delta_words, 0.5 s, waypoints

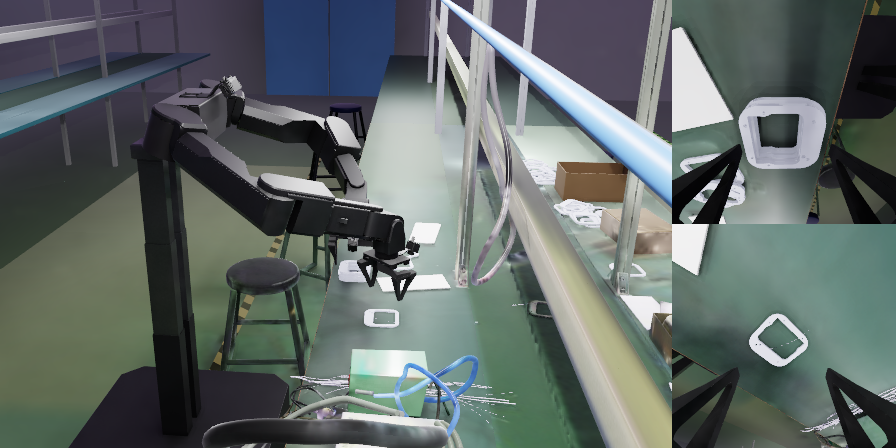R 122 724 1519, 0 100 0, 63 0 -77, 99. L 52 768 1792, -1 100 2, -100 -2 9, 99. Camera 809, 0 34 94, 100 0 0

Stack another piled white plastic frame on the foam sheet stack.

R left 1 down 2 away 1 tipaway 0 open 1 L right 29 up 28 away 25 tipnear 1 ccw 15 open 1
